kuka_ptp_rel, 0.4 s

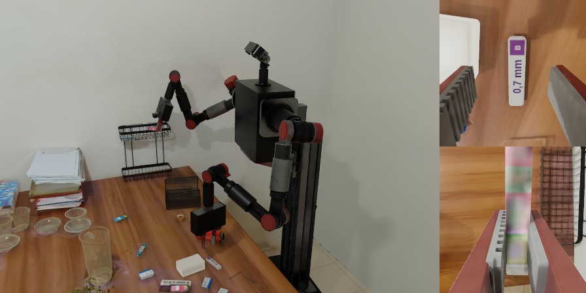R joints 147 -60 -80 -103 22 143 -13, 454 -489 348, 34 -7 -94, 6 -99 9, 10. L joints -98 -81 141 -116 -13 113 11, 357 259 86, 1 0 -100, -92 -39 0, 42. Torso joints 651. Base. Head -6 51. Camera 661 1540 978, -25 -91 -34, -96 26 0

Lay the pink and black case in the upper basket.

R: PTP_REL {A1 1.75, A2 13.95, A3 -2.53, A4 10.05, A5 3.03, A6 -1.50, A7 -9.21}
R: GRIP(0.0)
L: GRIP(41.9)
